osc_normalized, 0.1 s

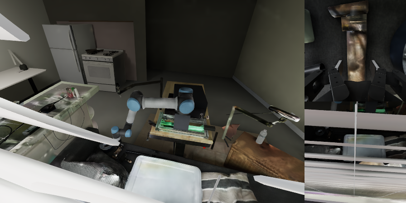R 190 -624 -283, -5 1 -100, -24 -97 0, 54. Camera 1152 -27 990, -82 -20 -53, -23 97 0

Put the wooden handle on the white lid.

[0.000, -0.002, -0.002, 0.000, 0.000, 0.000, -0.18]
